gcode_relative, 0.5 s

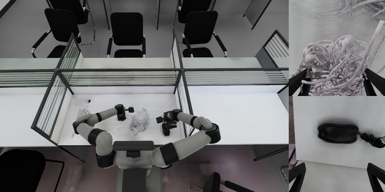R 305 -251 152, 0 1 -100, 99 16 0, 89. L 412 137 62, 1 1 -100, -98 -19 -1, 73. Camera -199 -37 1302, 55 -2 -83, -2 -100 1

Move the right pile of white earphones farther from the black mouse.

T1 G91 G1 X0.0 Y0.0 Z0.0 A0.0 B0.0 C0.0 S90.0
T2 G91 G1 X17.5 Y34.3 Z-1.2 A0.0 B0.1 C0.1 S65.6
